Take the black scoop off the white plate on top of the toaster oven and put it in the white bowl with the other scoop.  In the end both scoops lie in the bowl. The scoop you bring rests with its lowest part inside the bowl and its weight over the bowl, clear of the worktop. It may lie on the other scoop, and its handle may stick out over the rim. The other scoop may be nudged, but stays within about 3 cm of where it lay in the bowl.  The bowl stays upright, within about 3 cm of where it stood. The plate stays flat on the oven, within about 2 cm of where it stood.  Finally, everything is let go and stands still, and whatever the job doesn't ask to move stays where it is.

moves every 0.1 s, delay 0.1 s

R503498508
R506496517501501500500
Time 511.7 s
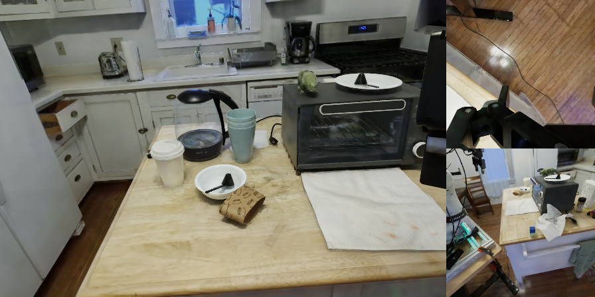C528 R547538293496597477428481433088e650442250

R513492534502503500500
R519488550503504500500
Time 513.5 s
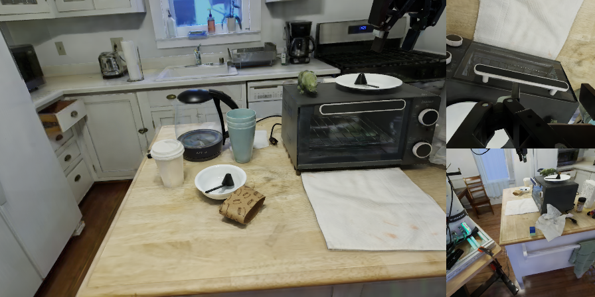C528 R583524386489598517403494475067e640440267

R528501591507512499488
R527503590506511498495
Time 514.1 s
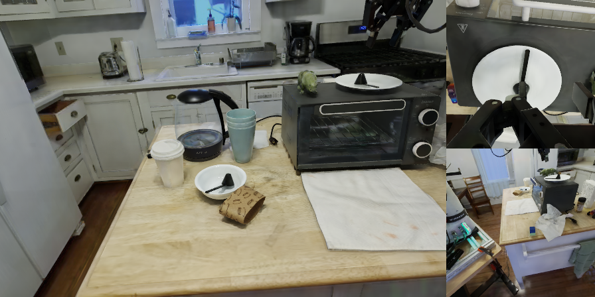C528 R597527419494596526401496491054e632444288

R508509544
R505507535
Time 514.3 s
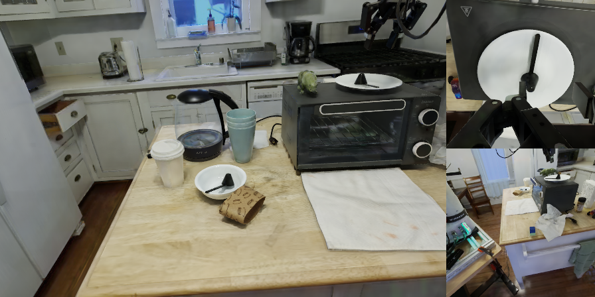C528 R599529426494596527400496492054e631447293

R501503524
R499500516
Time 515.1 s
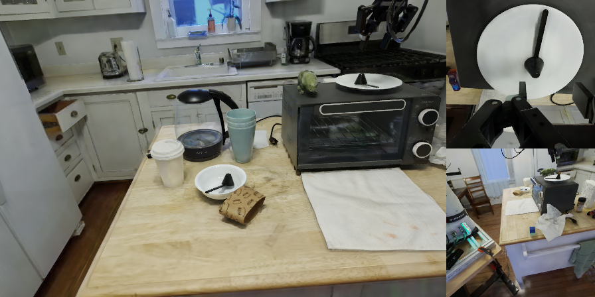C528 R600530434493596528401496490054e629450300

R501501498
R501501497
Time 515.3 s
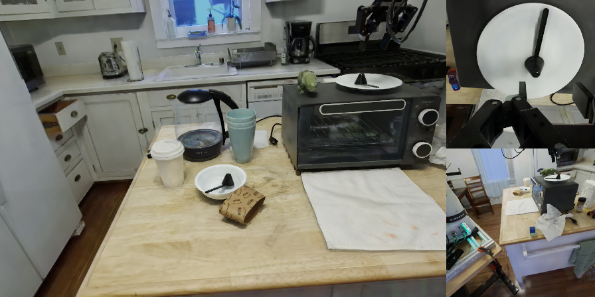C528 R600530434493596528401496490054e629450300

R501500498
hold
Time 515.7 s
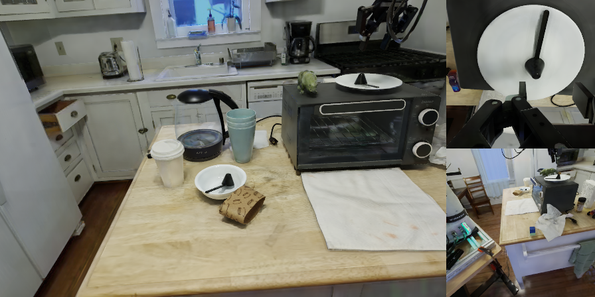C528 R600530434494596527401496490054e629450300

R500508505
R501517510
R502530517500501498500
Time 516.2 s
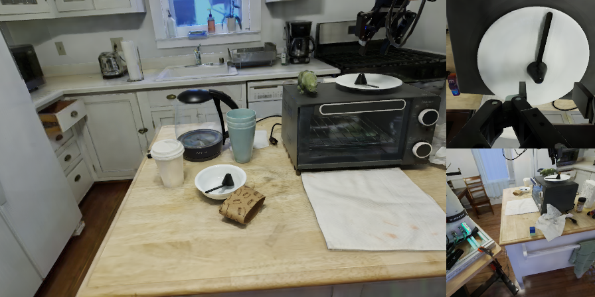C528 R601534434494597525400496491054e628451302

R499542523503501497500
R499535519503501498491
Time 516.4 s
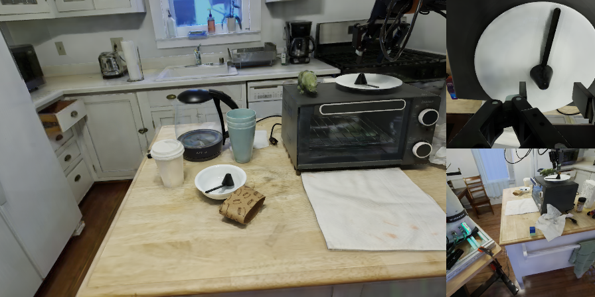C528 R601541437495597525400498491052e627454306

R499528515503501499495
R499518511503501499495
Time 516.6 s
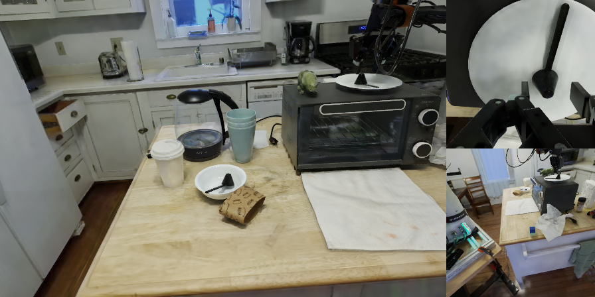C528 R601547439496597525400499491047e626456309

R499512509503501500500
R499506508503501500500
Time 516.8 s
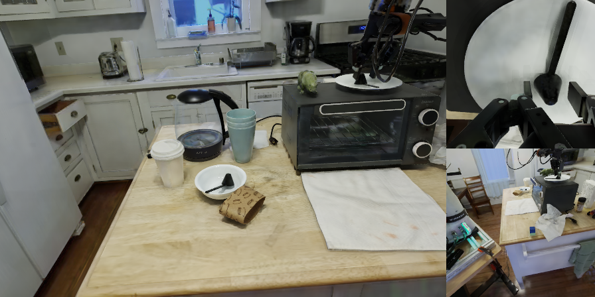C528 R601551440497597525400499491044e625457310

R499502507503501500500
R499500506503501500500
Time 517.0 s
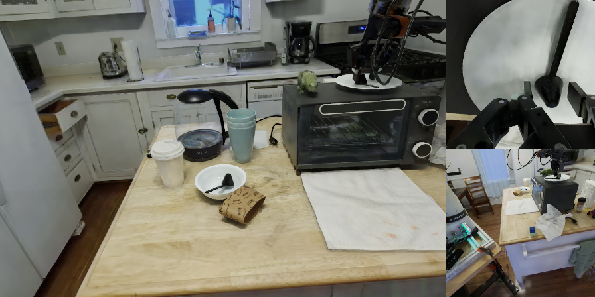C528 R601552440497597525400499491044e625457311

R499500506503501500500
R499500506503501500500
R499500505503501500500
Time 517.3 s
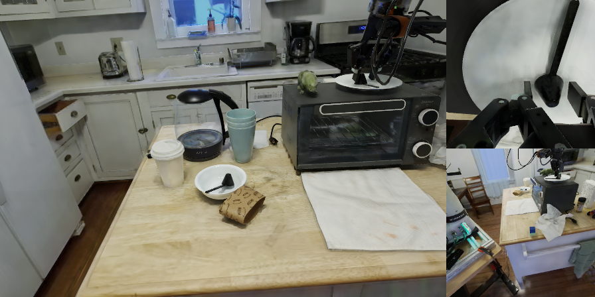C528 R601551440497597525400499491044e625457311

R499501504
R500501502
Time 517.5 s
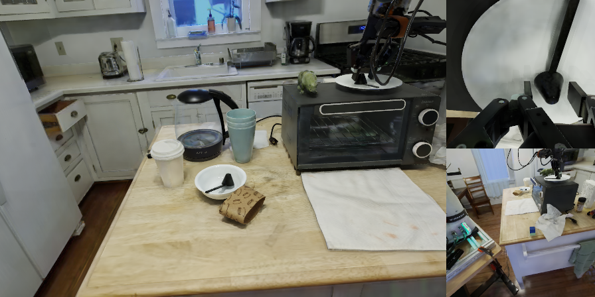C528 R600551441497596526400499491044e625457311

hold
hold
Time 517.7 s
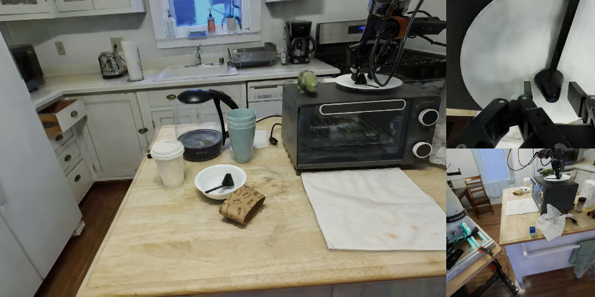C528 R600551442497596527400499491044e625458311

hold
R500500498
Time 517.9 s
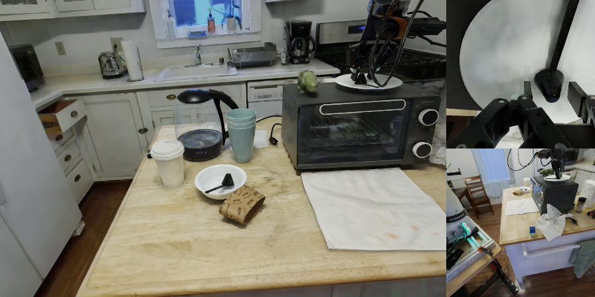C528 R600551442497596527400499491044e625458311

R500500498
R500500498
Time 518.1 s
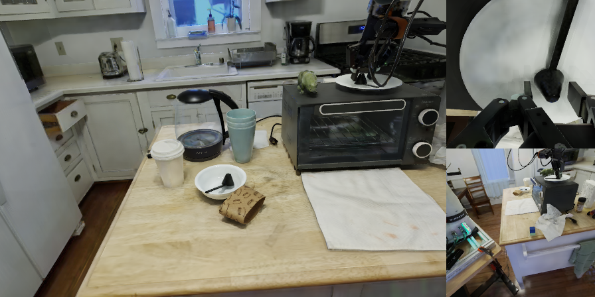C528 R600551442497596527400499492044e625458311

R500500498
R500500498
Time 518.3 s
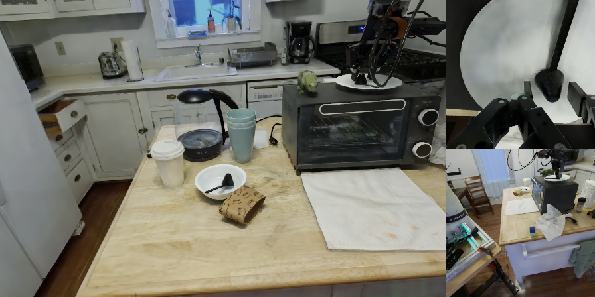C528 R601551442497596527400499492044e625458311

R500500498
R499500498
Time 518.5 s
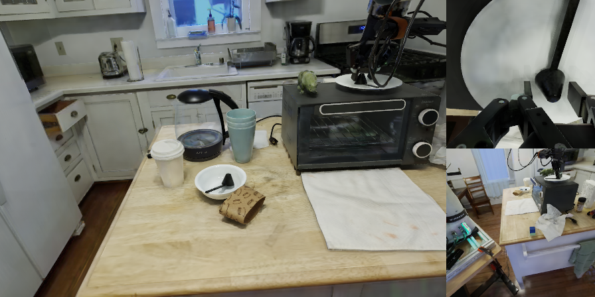C528 R601551442497596528400499492044e625458311

R499500498500500500460
R499500498500500500460
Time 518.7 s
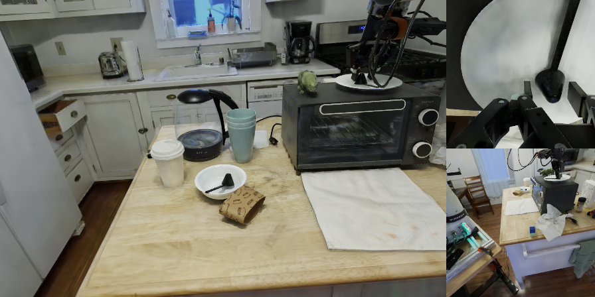C528 R601552442497596527400500492043e625458311

R500499498500500500460
R501499499500500500468
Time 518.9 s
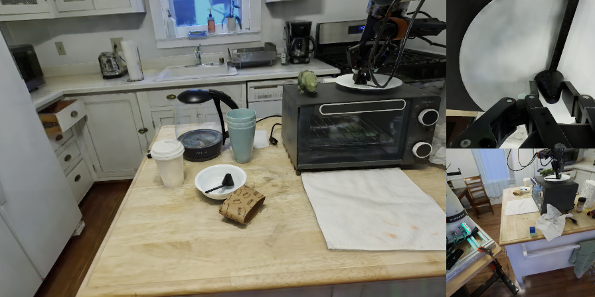C528 R600552442497596527400500492030e624458311

R501493498500500500472
R500487498500500500472
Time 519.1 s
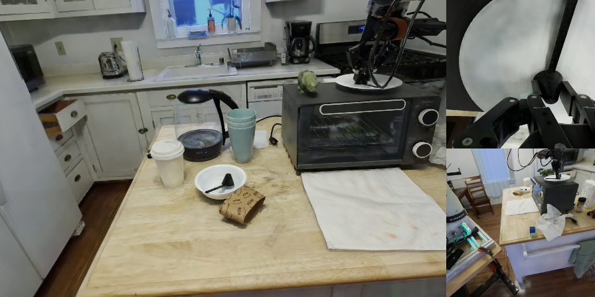C528 R600552442497596527400500492028e625458311

R497473495500500500472
R494461492
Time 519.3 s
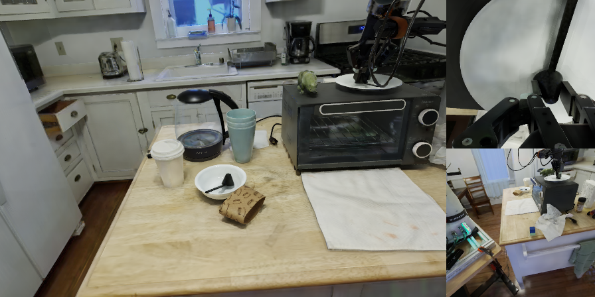C528 R600550442497596528400500492028e625457311

R481449485498498500490
R469441479497497501490
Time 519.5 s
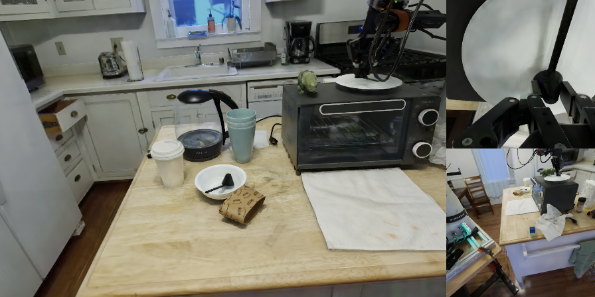C528 R599546441497596529400499492028e625456309

R449447474496494501490
R434456470495492501490
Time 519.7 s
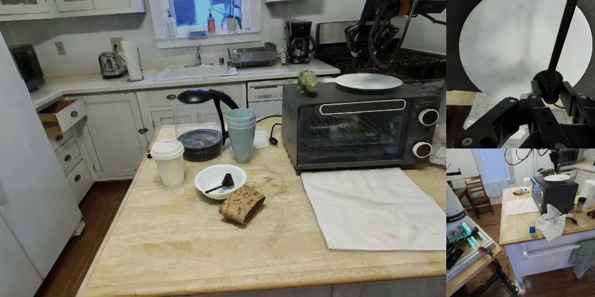C528 R594537438496596529401499490028e625454305

R424473468494489501490
R420486468494488501490
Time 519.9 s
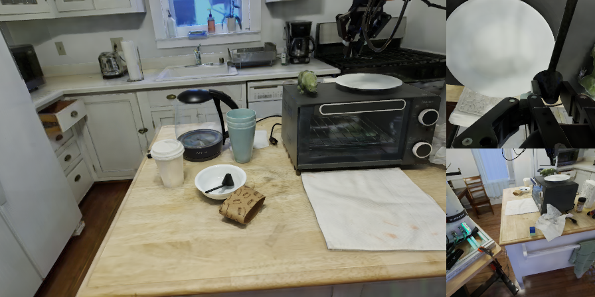C528 R584530433493596527401497485028e624452302

R420499470493486501490
R420506471493485501490
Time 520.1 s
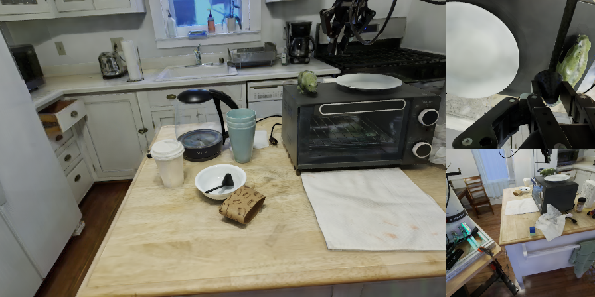C528 R571528428491596525402496479028e622452301

R420513473492485502490
R419519475492484503490
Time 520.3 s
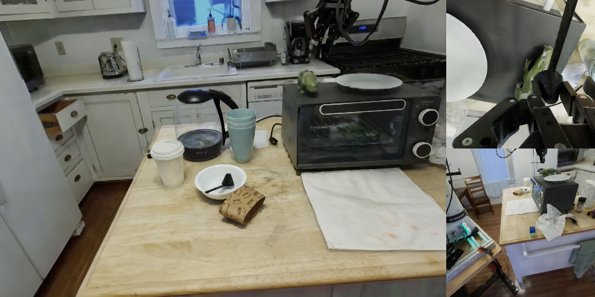C528 R559529422489597522404496472028e619452301

R419527476492483504490
R419532476492482504490
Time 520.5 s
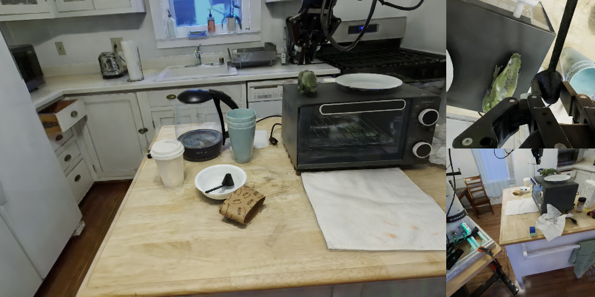C528 R547532417487597518406494465028e616454302

R421537477492481504490
R422540478492481504490
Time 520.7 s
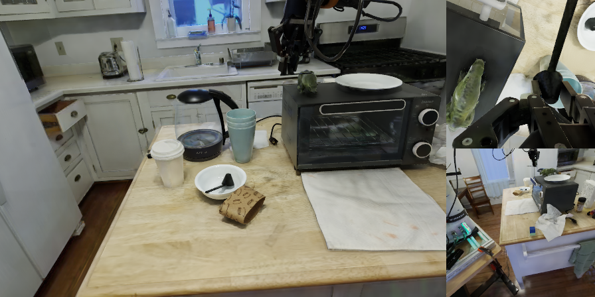C528 R536537412485598514409492458028e613456304

R424545479492482504490
R425548481493483505490
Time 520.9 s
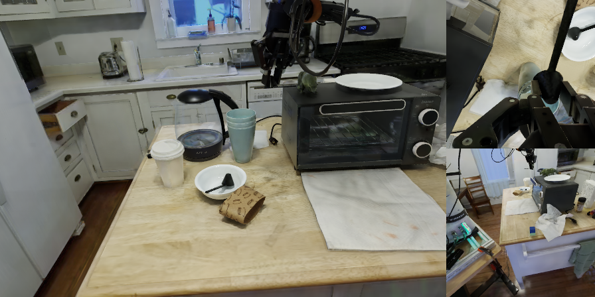C528 R525543407483598510413490451028e608460306

R428553483493485505490
R430555485494486505490
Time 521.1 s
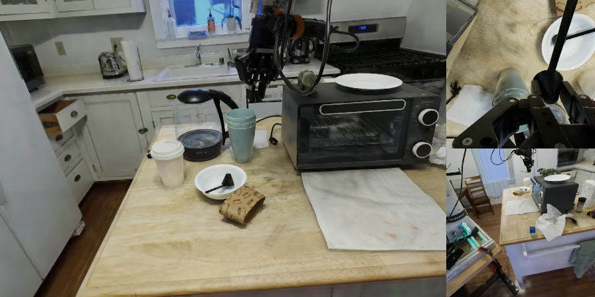C528 R515551402482598506417488446028e604464309

R438554490496489505490
R445552493497491505490
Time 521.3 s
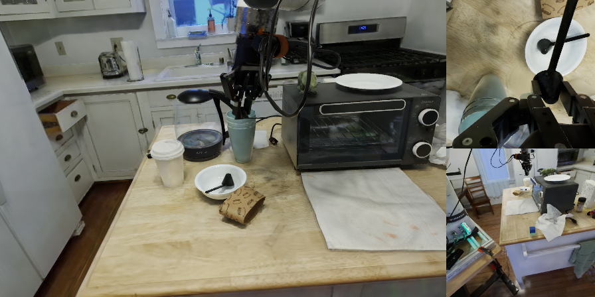C528 R506559398481598502420486441028e599469311

R455546497498494504490
R463539499498496504490
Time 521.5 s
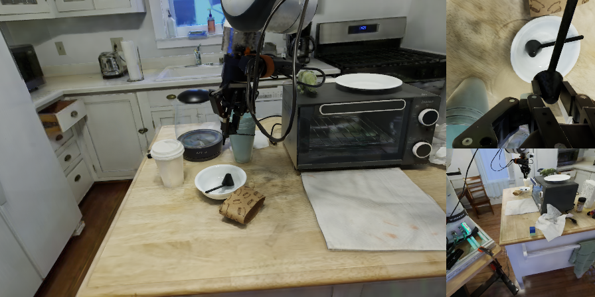C528 R499567395480598501422485439028e595475313

R471529502498497503490
R477521504498498503490
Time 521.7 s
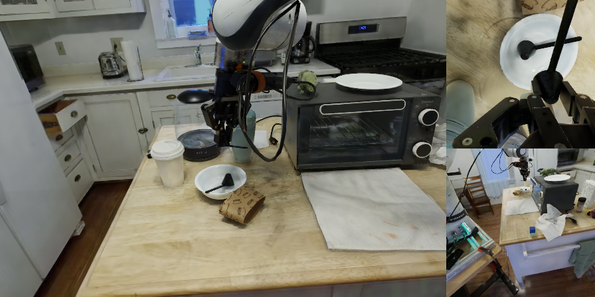C528 R495574394480598500423485438028e593479314

R483512506499499503490
R487505507499499503490
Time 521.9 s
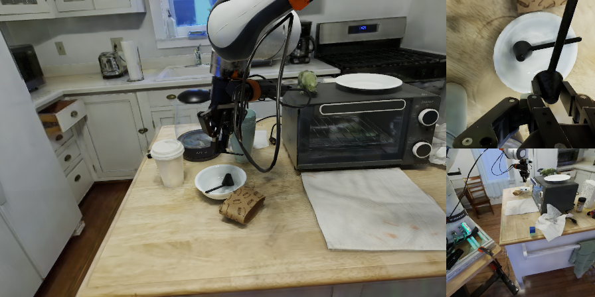C528 R493577393480598500424484437028e591481315

R490502507499499503490
R491500506499499503490
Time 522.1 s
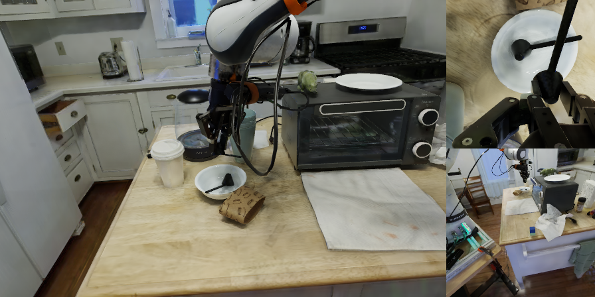C528 R492578394480598500424484437028e590482315

R492500505498499503490
R492501505498499503490
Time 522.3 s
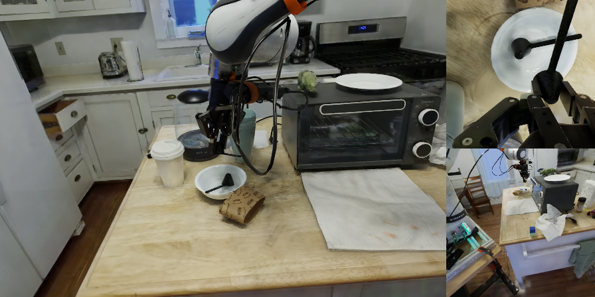C528 R492577394479598500424484437028e590483315

R493502504498499502490
R496502503
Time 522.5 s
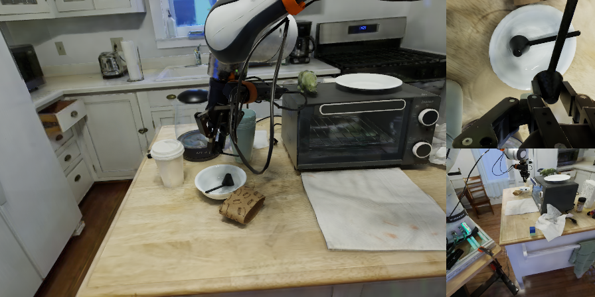C528 R491577395478598500424483438028e590483315

R499501501
hold
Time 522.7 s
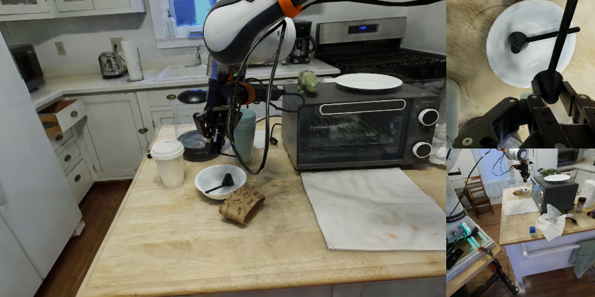C528 R490578395477597500424482437028e590485316

R503498499
R503498499
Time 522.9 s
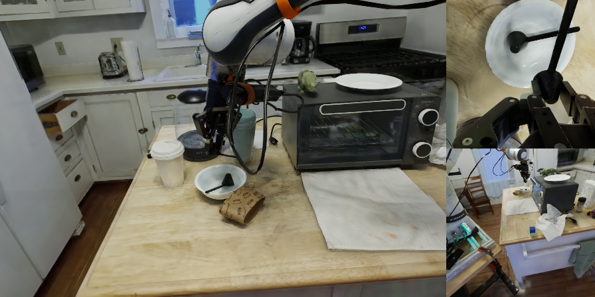C528 R489578395477597499425481437028e589486316

R503499499
R502500499
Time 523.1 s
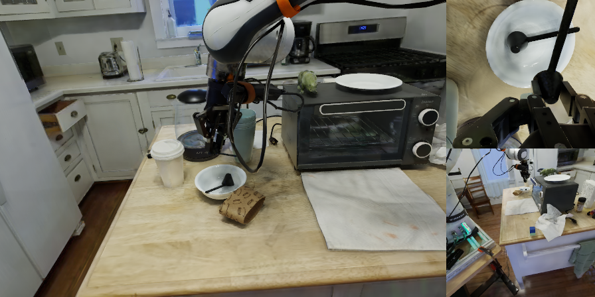C528 R490578395477597498425481437028e589486316

hold
hold
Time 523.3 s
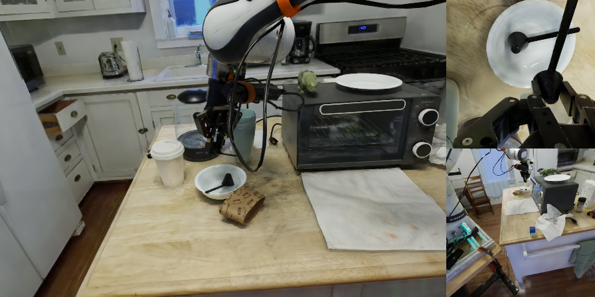C528 R490578395477597498425481437028e589486317

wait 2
R499509499
R496517499
R493530498
R490540499
